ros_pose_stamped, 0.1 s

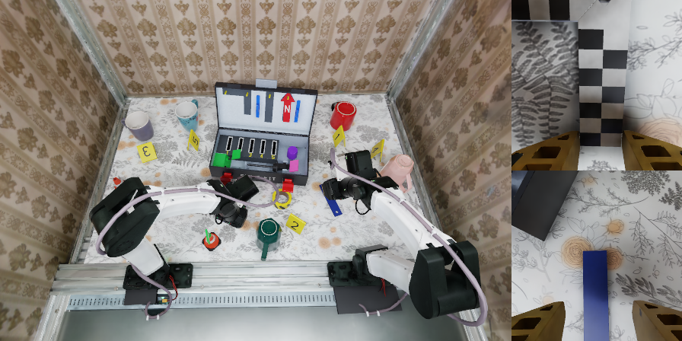R 259 -247 81, 48 15 -86, 30 -95 0, 43. L 181 82 13, 15 -8 -98, -43 -90 0, 25. Camera -159 8 901, 51 0 -86, -1 -100 -1
right_pose: {position: {x: 0.2589, y: -0.2465, z: 0.0812}, orientation: {x: -0.954, y: -0.148, z: -0.258, w: 0.038}}
right_gripper: {position: 0.0431}
left_pose: {position: {x: 0.1806, y: 0.0818, z: 0.0128}, orientation: {x: 0.971, y: -0.222, z: 0.084, w: 0.021}}
left_gripper: {position: 0.0254}

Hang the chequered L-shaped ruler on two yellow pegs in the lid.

right_gripper: {position: 0.0440}
left_pose: {position: {x: 0.1698, y: 0.0807, z: 0.0294}, orientation: {x: 0.972, y: -0.216, z: 0.086, w: 0.025}}
left_gripper: {position: 0.0167}
